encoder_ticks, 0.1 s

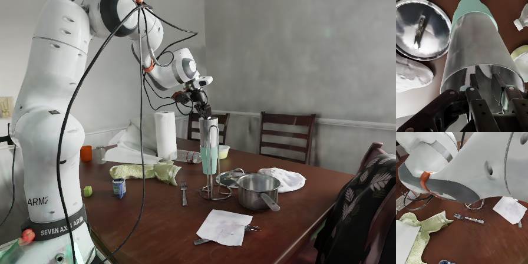R joints 2 18 14 -103 -24 137 52, 696 140 258, 33 -13 -94, 37 93 0, 24. Camera -122 -620 443, 69 70 -21, 71 -71 -4
2067,2252,2203,872,1777,3604,2640,24

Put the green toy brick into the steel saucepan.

2074,2243,2196,862,1774,3606,2647,31
